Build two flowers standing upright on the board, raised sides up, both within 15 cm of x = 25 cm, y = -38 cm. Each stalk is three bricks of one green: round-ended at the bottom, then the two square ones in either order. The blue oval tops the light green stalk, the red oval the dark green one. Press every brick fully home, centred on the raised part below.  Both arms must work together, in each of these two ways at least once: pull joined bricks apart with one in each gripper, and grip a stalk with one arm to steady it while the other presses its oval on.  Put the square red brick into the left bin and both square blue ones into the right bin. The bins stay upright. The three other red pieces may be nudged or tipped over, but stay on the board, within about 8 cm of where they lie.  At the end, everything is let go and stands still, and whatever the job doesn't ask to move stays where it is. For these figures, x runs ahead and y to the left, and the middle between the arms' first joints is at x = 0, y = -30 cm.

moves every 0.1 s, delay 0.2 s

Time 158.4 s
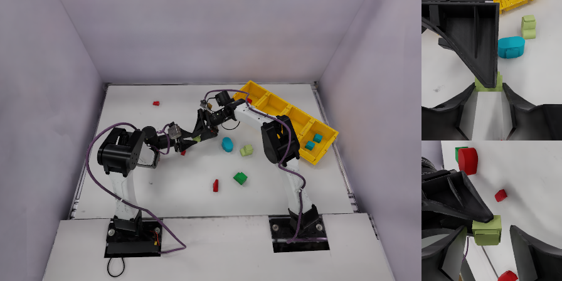C560 R486717377415550483546586524054 L488716376595502531530510405031

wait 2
R500499499500500500460
R500499499500500500460
R500499499500500500460
R500499500500500500470
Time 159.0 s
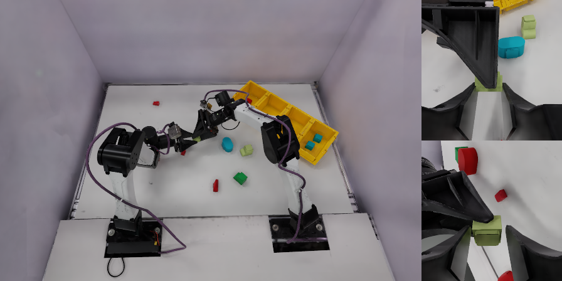C560 R486717377415550483546586524037 L488716376595502531530510405031

R500499500500500500470
R500499500500500500470
L500499500501500500520
L500499500501500500520
L500499500501500500519
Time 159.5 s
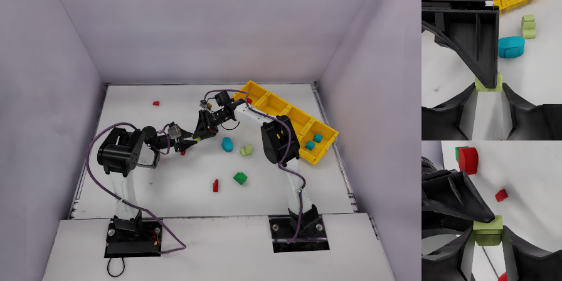C560 R486717377415550483545586524031 L488716376595502531530510405031

hold
hold
hold
hold
